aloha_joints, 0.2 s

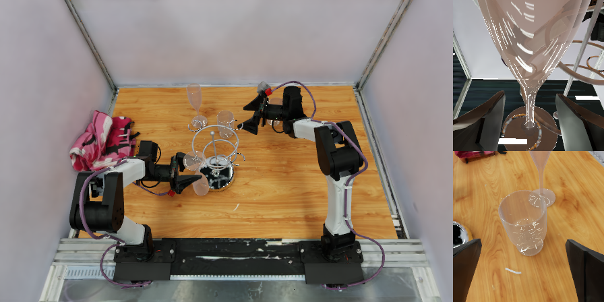R joints 14 123 77 33 -62 -7, 472 -31 133, 23 97 -11, 96 -24 -10, 93. L joints -2 86 36 -28 84 -103, 220 124 186, 0 -100 -9, 100 0 -4, 53. Camera -177 13 968, 51 2 -86, 0 -100 -2
[-0.038, 1.499, 0.623, -0.493, 1.469, -1.799, 0.57, 0.252, 2.151, 1.340, 0.580, -1.074, -0.116, 1.00]

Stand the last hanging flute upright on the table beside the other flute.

[-0.037, 1.497, 0.623, -0.499, 1.460, -1.793, 0.56, 0.245, 2.088, 1.345, 0.586, -1.080, -0.116, 1.00]
